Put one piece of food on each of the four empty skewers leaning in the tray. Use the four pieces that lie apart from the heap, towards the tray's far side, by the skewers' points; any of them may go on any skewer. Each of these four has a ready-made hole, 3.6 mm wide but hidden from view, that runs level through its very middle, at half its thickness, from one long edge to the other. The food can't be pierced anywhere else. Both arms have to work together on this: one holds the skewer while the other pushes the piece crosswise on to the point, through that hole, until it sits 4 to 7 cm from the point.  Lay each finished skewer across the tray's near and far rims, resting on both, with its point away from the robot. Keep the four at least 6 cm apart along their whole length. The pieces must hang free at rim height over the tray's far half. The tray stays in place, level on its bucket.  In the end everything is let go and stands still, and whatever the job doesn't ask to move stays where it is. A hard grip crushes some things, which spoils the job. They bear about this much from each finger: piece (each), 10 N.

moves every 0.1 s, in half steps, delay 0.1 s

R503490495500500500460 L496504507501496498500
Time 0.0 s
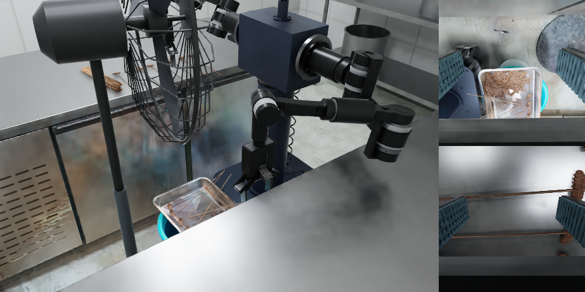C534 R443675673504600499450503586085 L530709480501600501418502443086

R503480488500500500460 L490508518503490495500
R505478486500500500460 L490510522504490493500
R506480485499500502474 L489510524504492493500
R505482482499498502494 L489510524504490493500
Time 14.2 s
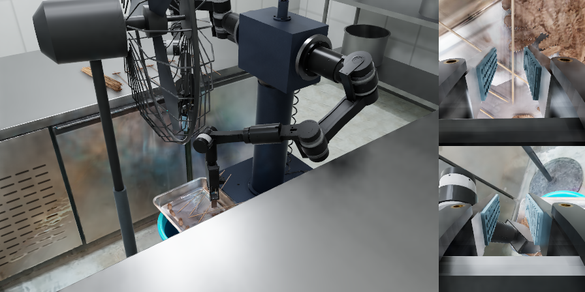C534 R470696568505561421434561544028 L495784557501600502521502402028

L502506501
L502504501499502502500
L500504500
L499504502
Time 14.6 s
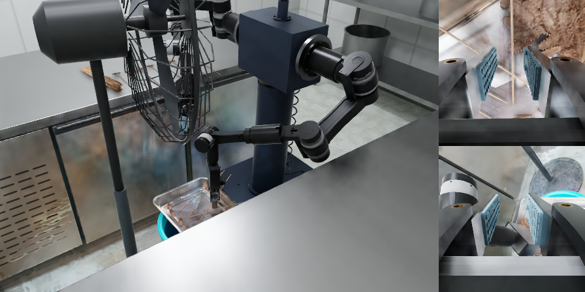C534 R470696568505561421434561544028 L495785557500600500519500402028

L500504500
L499506497
L500506500
L500504500
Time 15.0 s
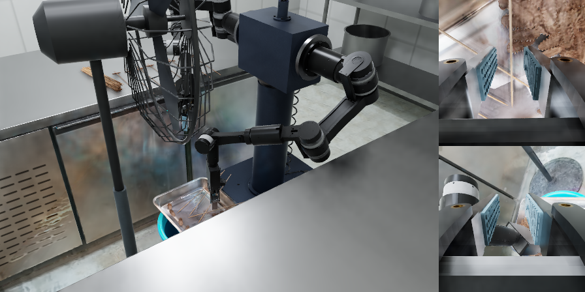C534 R470696568505561421434561544028 L495786557500600500520500402028

L500504500
L500504500
L500504500
L500506500
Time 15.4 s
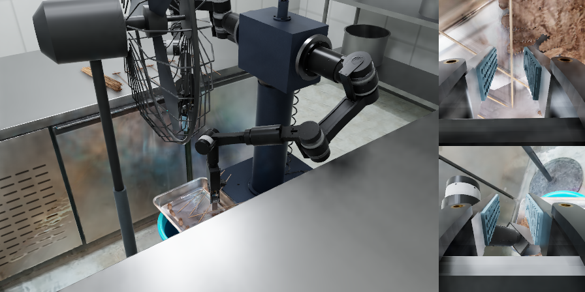C534 R470696568505561421434561544028 L495787557500600500520500402028

L499506502
hold
hold
hold
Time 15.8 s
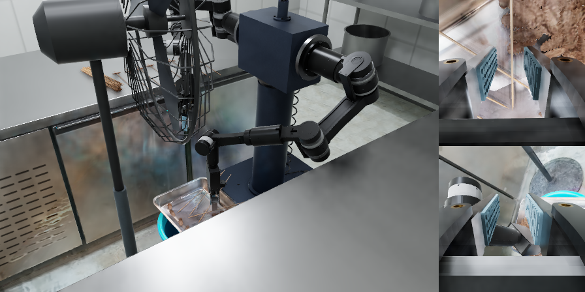C534 R470696568505561421434561544028 L495788557500600500520500402028

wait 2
L501506498499500502489
L501512498499500502489
L500512500500500500492
L500510500
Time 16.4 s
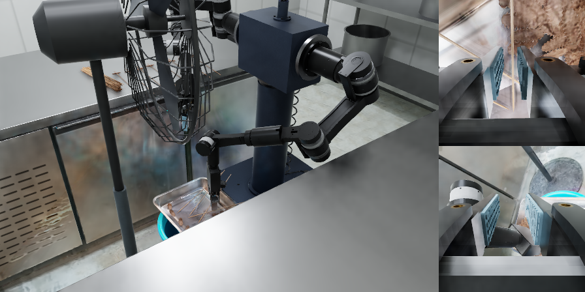C534 R470696568505561421434561544028 L495790557499600500520500402014

L500510500
L500508500
L500508500
L500508500
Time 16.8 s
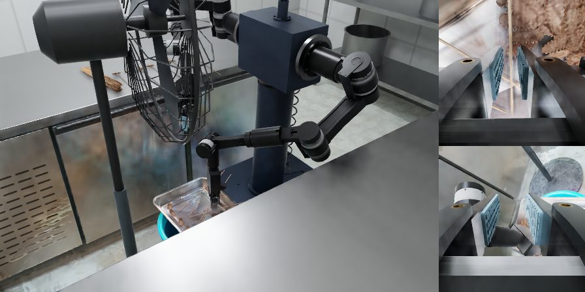C534 R470696568505561421434561544028 L495792557500600500520500402015

L500506500
L500506500
L500504500
L500504500
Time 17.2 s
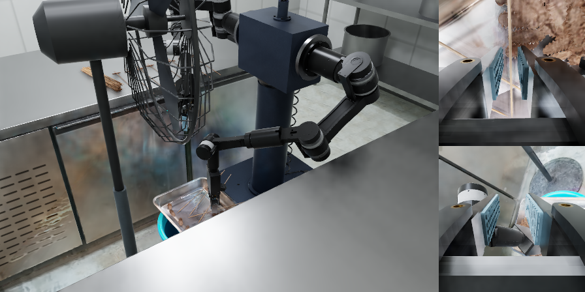C534 R470696568505561421434561544028 L495793557500600500520500402015

L502504501
L500504500
L500506500
L500506500
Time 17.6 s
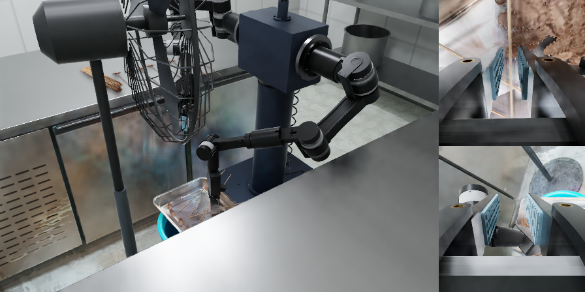C534 R470696568505561421434561544028 L495794557500600500520500402015

L500504500
L500504500
L500504500
L500504500
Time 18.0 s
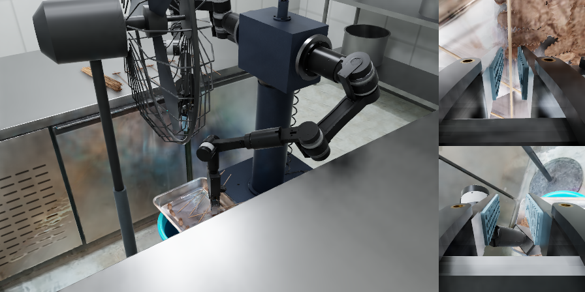C534 R470696568505561421434561544028 L495795556500600500520500402015

L500506500
hold
hold
hold
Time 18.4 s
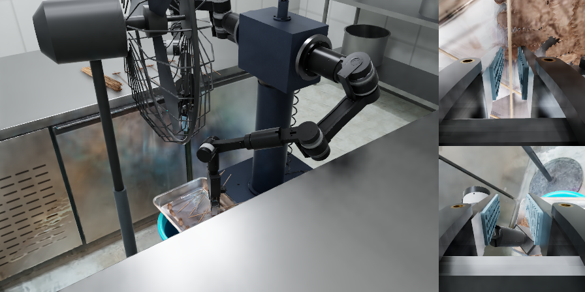C534 R470696568505561421434561544028 L495796556500600500520500402015

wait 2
L500500500500500500495
L500500500500500500495
L500500500500500500494
L500500500500500500495
L500500500500500500495
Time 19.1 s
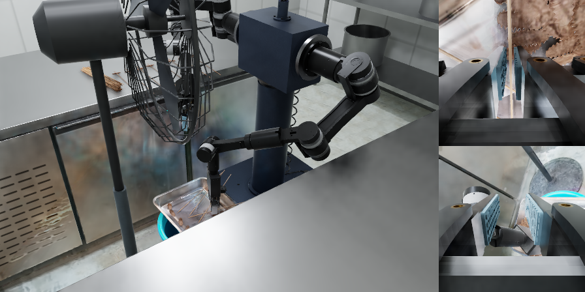C534 R470696568505561421434561544028 L495796557500600500520500402005

hold
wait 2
L500488500
L500476500
L500472500
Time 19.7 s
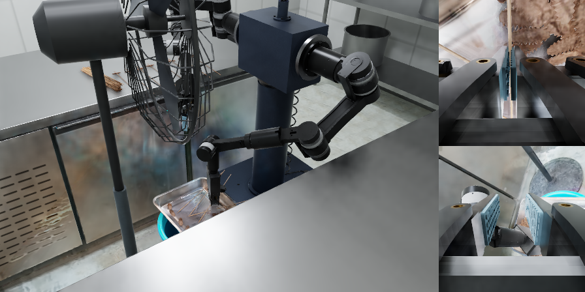C534 R470696568505561421434561544028 L495794557499600500519500402001

L499472497
L498474499500498500500
L497474501
L497474501500494500500
